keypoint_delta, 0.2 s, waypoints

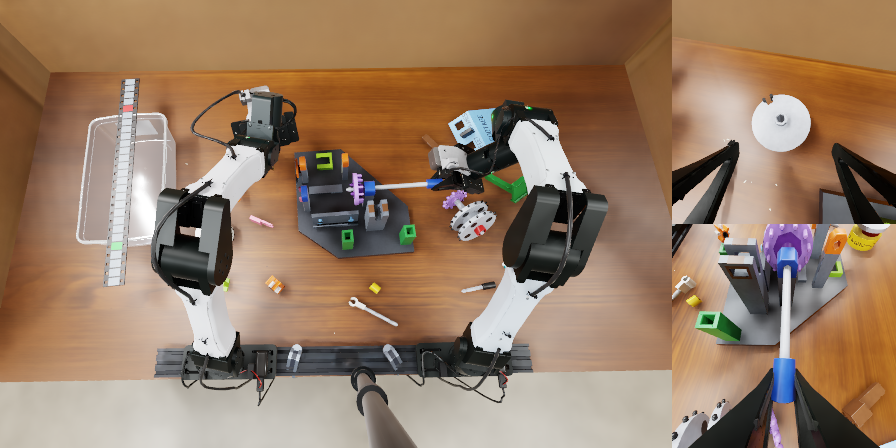R 222 790 349, -64 77 -6, -8 1 100, 20. L -175 809 509, -17 70 69, 97 0 23, 98. Camera 894, -1 95 30, 100 1 0

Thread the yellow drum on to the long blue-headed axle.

R500500500499500505500500495 L500500500498497503498498501
